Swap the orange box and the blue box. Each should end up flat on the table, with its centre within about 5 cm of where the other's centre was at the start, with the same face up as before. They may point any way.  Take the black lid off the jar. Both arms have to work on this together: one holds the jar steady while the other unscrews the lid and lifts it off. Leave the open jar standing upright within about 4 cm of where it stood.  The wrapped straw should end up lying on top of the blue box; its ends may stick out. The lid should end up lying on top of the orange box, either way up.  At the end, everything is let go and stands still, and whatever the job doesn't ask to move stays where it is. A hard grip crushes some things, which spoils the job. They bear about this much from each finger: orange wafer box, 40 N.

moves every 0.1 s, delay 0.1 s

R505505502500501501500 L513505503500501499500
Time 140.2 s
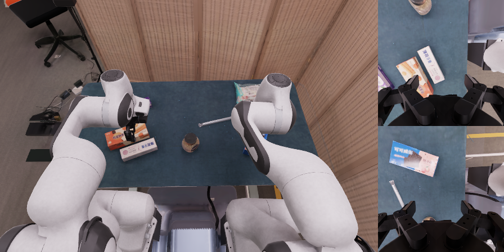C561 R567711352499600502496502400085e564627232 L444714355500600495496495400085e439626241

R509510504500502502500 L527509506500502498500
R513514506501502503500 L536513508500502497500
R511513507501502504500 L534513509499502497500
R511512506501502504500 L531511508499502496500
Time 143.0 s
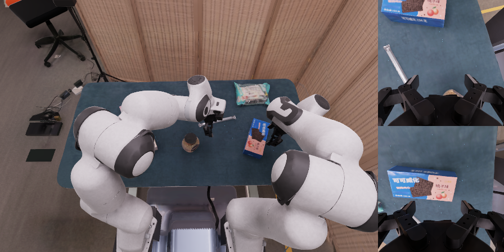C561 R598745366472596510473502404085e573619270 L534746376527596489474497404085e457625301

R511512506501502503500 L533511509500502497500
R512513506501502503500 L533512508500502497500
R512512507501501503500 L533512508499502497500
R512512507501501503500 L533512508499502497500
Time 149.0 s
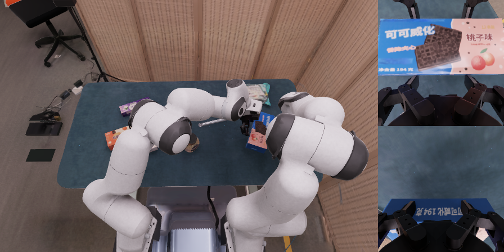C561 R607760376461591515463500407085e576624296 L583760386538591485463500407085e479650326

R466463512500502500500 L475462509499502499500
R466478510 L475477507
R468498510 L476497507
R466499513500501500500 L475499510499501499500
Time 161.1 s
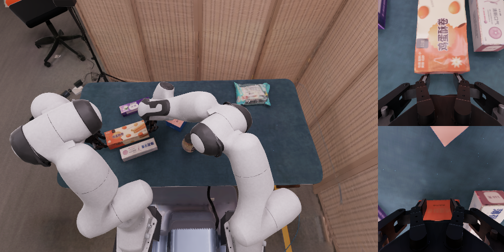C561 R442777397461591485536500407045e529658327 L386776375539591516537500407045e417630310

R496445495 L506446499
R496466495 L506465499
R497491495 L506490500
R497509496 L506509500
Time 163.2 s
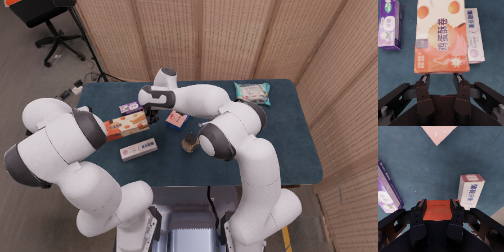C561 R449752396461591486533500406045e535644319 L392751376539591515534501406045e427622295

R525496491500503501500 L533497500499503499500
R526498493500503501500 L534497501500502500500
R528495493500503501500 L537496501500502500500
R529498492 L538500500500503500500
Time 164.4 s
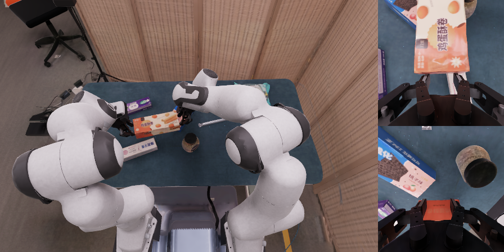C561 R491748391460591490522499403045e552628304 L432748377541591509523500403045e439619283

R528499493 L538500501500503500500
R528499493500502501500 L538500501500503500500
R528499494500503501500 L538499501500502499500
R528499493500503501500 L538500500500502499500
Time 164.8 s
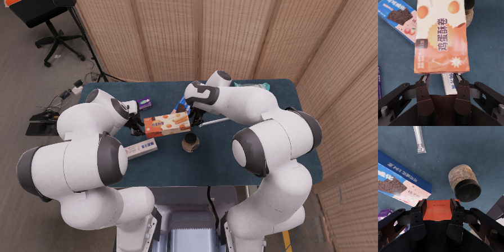C561 R505748390459591492519499402045e556626300 L446748378541591508519500402045e441619282

R528498493500502501500 L538500501500503500500
R528498493500502501500 L538500501
R527499494500503502500 L538499501500502499500
R527499493500503502500 L538500501500503499500
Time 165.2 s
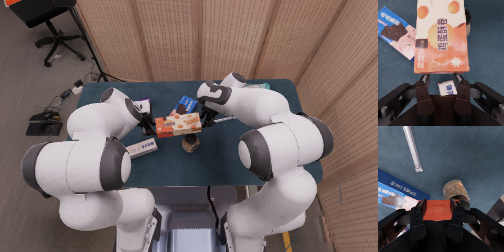C561 R519748388459591494515500401045e560624296 L460748378541591507516500401045e443619282

R528499493500503501500 L538500502500503499500
R528499494 L538500503500503500500
R528499494500502501500 L539500502
R528499494499503501500 L539500502499502500500
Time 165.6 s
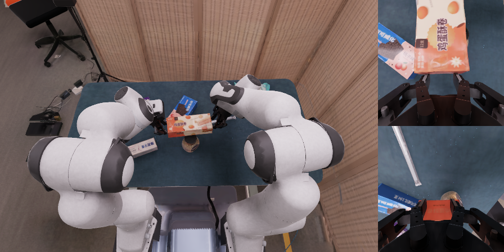C561 R533748386459591496511500401045e563623293 L473748379541591505512500401045e445619284

R528499494 L538500502500503499500
R528498494500502501500 L539500502500503499500
R528499494500503501500 L539500502500503499500
R528499493 L539500501
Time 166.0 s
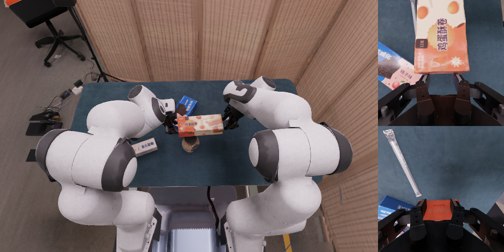C561 R548748385458591497507500400045e566622291 L487748380542591503508500400045e447620287

R528499494500502501500 L539500502500503500500
R528498495499502501500 L539500502
R528499494499503501500 L539500502500503500500
R527499494 L539500502
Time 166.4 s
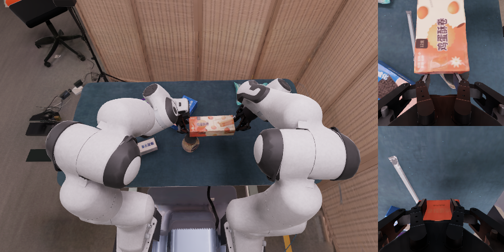C561 R562748383458591498504500400045e568622290 L502748380542591502504500400045e449621291

R527499495500502501500 L539500502499503499500
R528499495500502501500 L539500502
R528499495500503501500 L539500502500503500500
R528500495 L539500502
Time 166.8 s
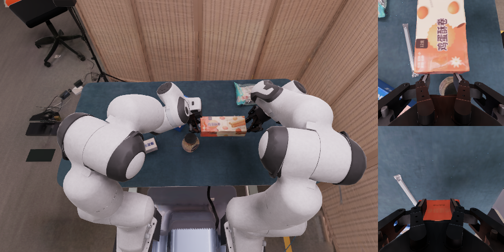C561 R576748382458591501500500400045e571622289 L516748381542591500500499400045e451622296

R528500495499502501500 L539499501500503500500
R528500496499502501500 L540499502500503499500
R528500496499502501500 L539500503500503499500
R527500496500502501500 L539500502
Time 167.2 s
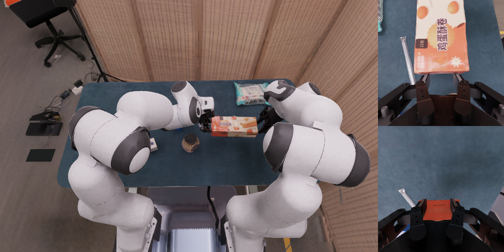C561 R590748380459591502496500400045e574622291 L530748382542591498496500400045e454625302

R528500495500503502500 L540500501500502500500
R528500496500503501500 L540499502500503500500
R527500496 L539500502
R527501497499502501500 L539501502500503500500
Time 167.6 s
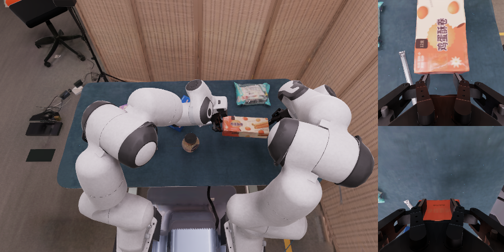C561 R605748378459591504492501400045e577623293 L544748383542591497493499400045e458628308

R528501496499503502500 L540501502
R528502496 L540500502500503500500
R523511497500501502500 L535511501
R517522498500502501500 L529521502500502499500
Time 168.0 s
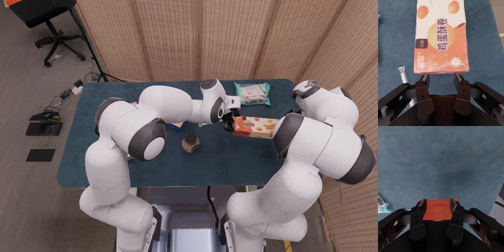C561 R619749377459591505489500401045e581626297 L558749383541591495489499401045e464633314

R513526499 L525525502
R506528500 L518528502
R498530502 L510529502
R494535502 L505533501
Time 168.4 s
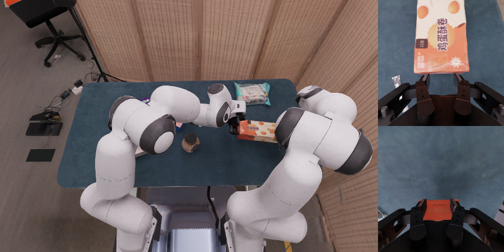C561 R625760376459591505487500401045e585630304 L565760383541591494488499401045e469640321

R495534502 L506532501
R496527501 L507525501
R495521501 L507520502
R494518501 L506517502
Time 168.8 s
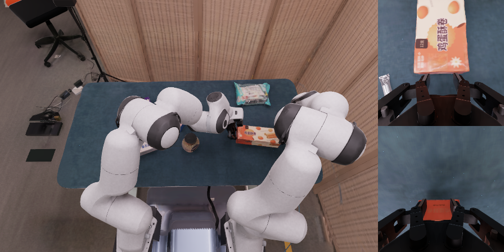C561 R625773376459591505487500401045e588635311 L565773383541591494488499401045e472646327

R495515502 L506514501
R495508501 L506507501
R495506501 L506505501
R495506501 L506505501
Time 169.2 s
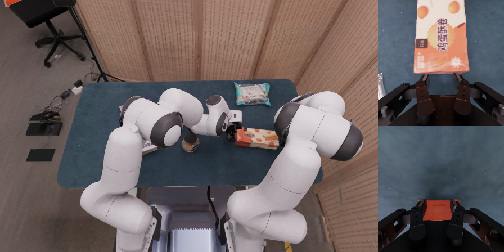C561 R625778376459591505488500401045e589637314 L565778384541591494488499401045e473649329

R495508501 L506507500
R498505500 L503504501
R501501500 L500501502
R503500499 L497501502
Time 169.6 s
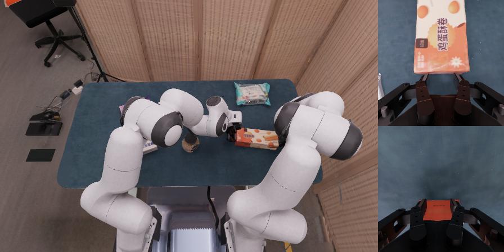C561 R625780376459591505487500401045e590638315 L565780384541591494488499401045e473650330

R505501499 L495501502
R504501499 L496500502
R502501498 L498500501
hold
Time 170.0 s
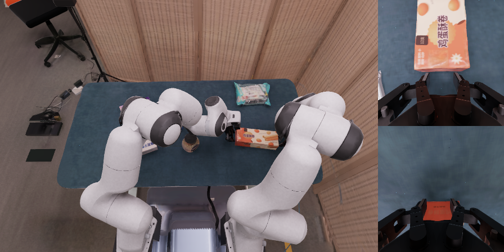C561 R626779376458591505487500401045e590639315 L563780384542591494488499401045e472650331

hold
L499501502
L499500502
hold
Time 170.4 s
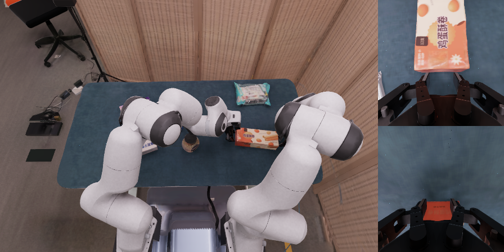C561 R626780376458591505487500401045e590639315 L564780384542591494488499401045e472650330

hold
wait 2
R504478500 L498487501
R507457499 L495473501
R508441498 L493463500
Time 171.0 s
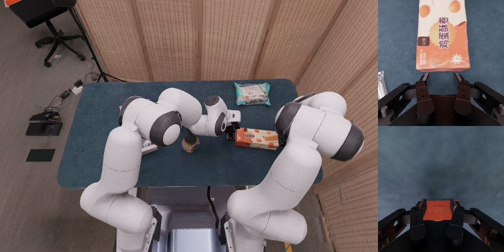C561 R627775376458591506487501401045e590637313 L563777385542591495488500401045e471648329

R507444497 L493464498
R496460504499497500500 L495468499
R485467512500495500500 L495468499
R475483518500494499500 L490468500500499501500
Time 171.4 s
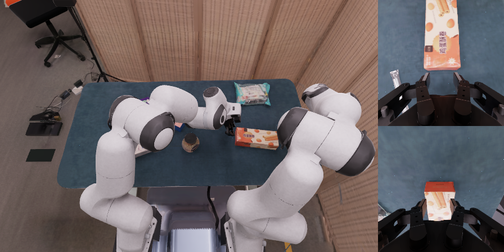C561 R628753377458590506490501401045e586629303 L561762385542591495488500401045e467640322

R473495518501493499500 L485470500500497501500
R472503517501493499500 L481481500500494502500
R473502518502493499500 L480489501500493502500
R473500520502493499500 L479497501500493502500
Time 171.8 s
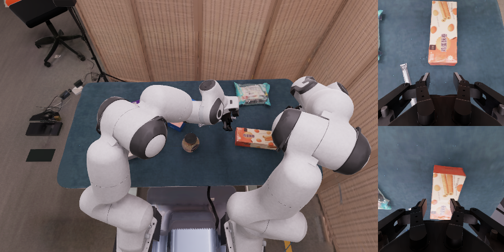C561 R616751384458591502501503400045e582628302 L555751385541591498494500400045e463633315

R473500519502493500500 L479498502501492502500
R473500520502493500500 L478499502501492502500
R473501520502493500500 L479499501501492502500
R473501520502493499500 L479500501501492502500
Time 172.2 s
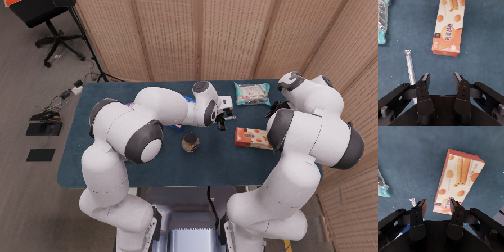C561 R604750392458591500512506401045e579628304 L546751386538592503505501400045e461630310

R473501520501493499500 L478500502501492502500
R473501520501493499500 L478499502501492502500
R473501520501493499500 L479499502501491502500
R473501520502493499500 L479499502501491502500
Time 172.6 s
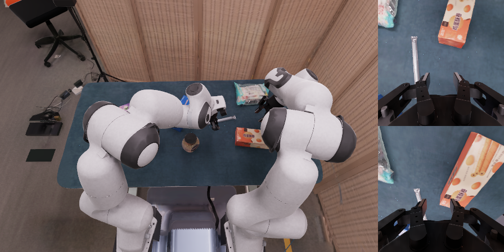C561 R592750399459591498523508403045e577630307 L536751387535593508517502401045e459627306

R473501520502493499500 L479500501501492502500
R474501520502493499500 L478500502501492502500
R474501520501493499500 L478500502501492503500
R474501520501493499500 L479500502501492503500
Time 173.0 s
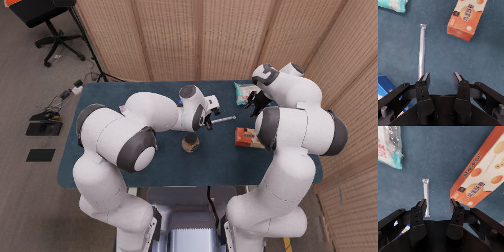C561 R579750407460592497533511406045e574631311 L527751388532594514529504404045e457625303

R473501519501493500500 L479499502501492502500
R473501519501493500500 L478499502501492502500
R473500519502492499500 L478500501501492502500
R473500520502492499500 L479499502502492502500
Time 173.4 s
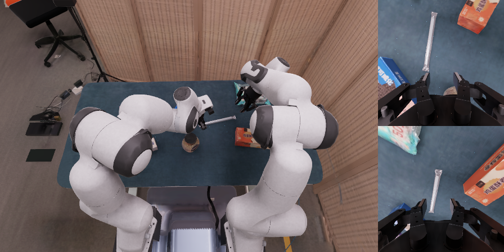C561 R568751414461592494543513411045e571634315 L518751389527595518540506409045e455624300

R472501520501493499500 L479500502502492502500
R474501520501493499500 L478500501501492503500
R473501520501493499500 L479499502501492503500
R472500520501493500500 L479498502501492502500
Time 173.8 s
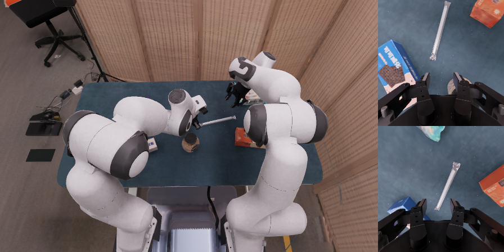C561 R555751422462592493553515417045e568638320 L509751389521595523551509414045e453623297

R473500520501493500500 L479499502501492502500
R474501521501493499500 L478500501501492502500
R473500520502493499500 L479500503501491502500
R472500520501493499500 L478500502501491502500
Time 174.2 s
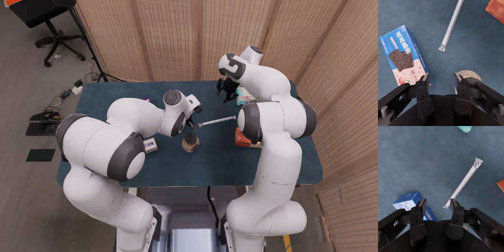C561 R543751429464593491562517423045e565643326 L500751390516595526561511421045e451622295

R473500520501493499500 L478499502501492502500
R473501520501493499500 L478500502501492502500
R472501520502493499500 L478500502501492503500
R472500520501493499500 L479503503501492503500
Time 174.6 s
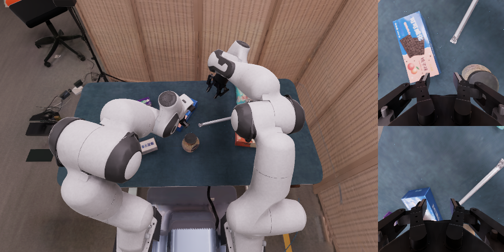C561 R531751437465593490570518431045e562649331 L491751391510595528570513429045e448621293

R473500521501493500500 L479504503502491502500
R474503520501493500500 L479508502501491502500
R474506520502492499500 L481510502501491502500
R476510517501493499500 L485512503501492502500
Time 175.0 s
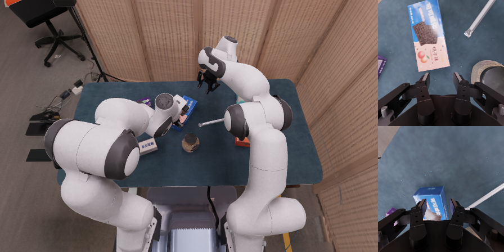C561 R519752444467594489577520440045e558658337 L482753391503595530578516439045e447621294

R481511515501494499500 L488511504502494502500
R488511511501495499500 L490509503501495502500
R493505507 L495504502501497501500
R494505504500498500500 L496503502500498501500
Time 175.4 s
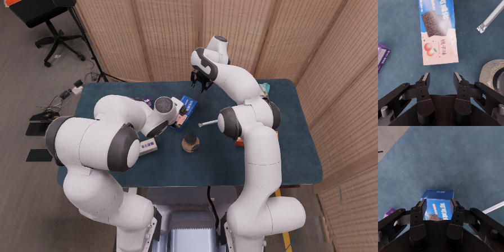C561 R512756449469594488582520447045e554668342 L477757392499595532582519446045e446622297

R495506505 L496505502500497501500
R494509505500498500500 L494506502
R494507505 L496504503501498501500
R495504503501498499500 L497503502
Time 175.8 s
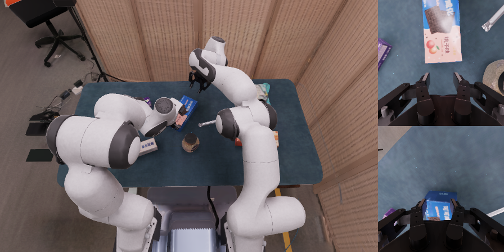C561 R509759451469594487584521449045e553673344 L475759392497595531584520449045e446622299

R497504504 L497503502501498500500
R496506503500499500500 L497504502
R496506504500499500500 L497504502500498501500
R498503502 L498502502
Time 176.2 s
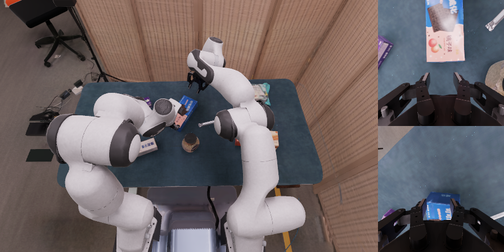C561 R508761452469594487585521451045e552676344 L474760392496595532585520451045e446623300

hold
hold
hold
hold
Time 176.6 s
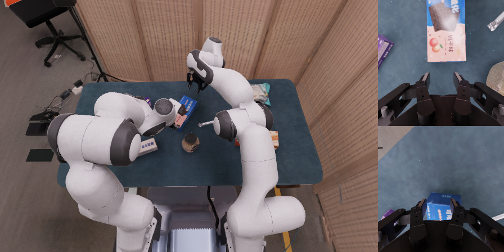C561 R507761452470594487585521452045e552677345 L473761392495595532585521452045e446623300

hold
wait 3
R499513500 L502513501
R498526499 L503526503
R497535499501499500500 L505535505
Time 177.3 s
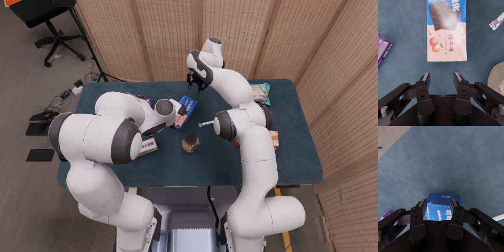C561 R507764452470594486585520451045e551679345 L474764392494595532585521452045e447624303

R497534498 L504532507501499499500
R496527495 L505526508
R496525494 L506525507
R495515493 L506516509
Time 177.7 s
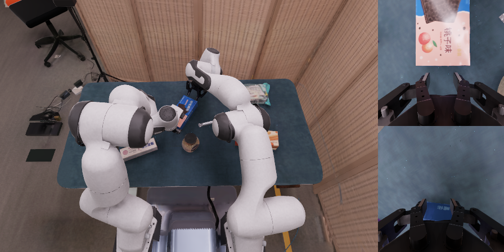C561 R506777450470594487585520452045e551683346 L475777394494595532586521453045e452631316

R495505493 L505505509
R496497492 L504497509
R496498491 L504498507
R497499493 L504497506
